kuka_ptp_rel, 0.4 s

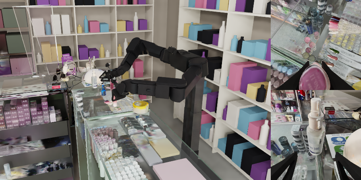R joints 77 118 -48 -106 -116 -39 -23, 532 -386 72, 95 -8 -31, -8 -100 0, 73. L joints 80 -41 -80 75 81 -30 -49, 568 141 95, 32 -59 -74, -89 -45 -2, 24. Camera 987 1688 742, -32 -88 -34, -94 34 0

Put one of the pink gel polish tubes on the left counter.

R: GRIP(72.3)
L: PTP_REL {A1 -0.97, A2 -5.02, A3 0.16, A4 -7.18, A5 -0.91, A6 -5.56, A7 2.87}
L: GRIP(0.0)
